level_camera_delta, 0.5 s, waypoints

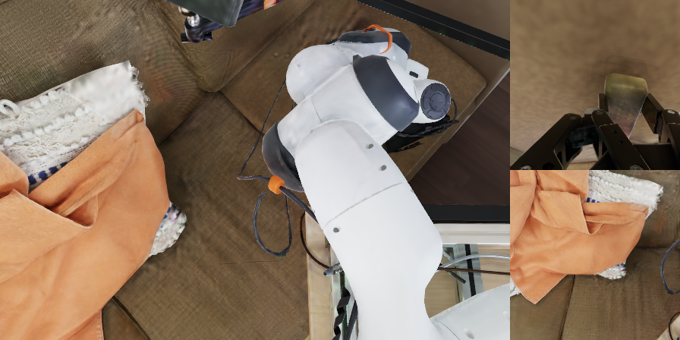R 275 1239 662, -18 86 48, -91 4 -42, 39. Camera 1424, 0 93 36, 100 0 0

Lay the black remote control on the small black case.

R500501501500499500461
